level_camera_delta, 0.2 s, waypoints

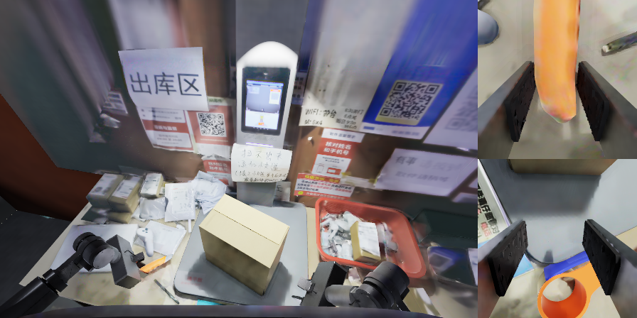R 202 817 249, -23 92 33, 55 -16 82, 45. L -370 922 351, 20 97 13, 54 0 -84, 33. Base. Camera 924, 0 68 73, 100 0 0

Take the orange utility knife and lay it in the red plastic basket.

R500499501500500501501 L500470500499499500467
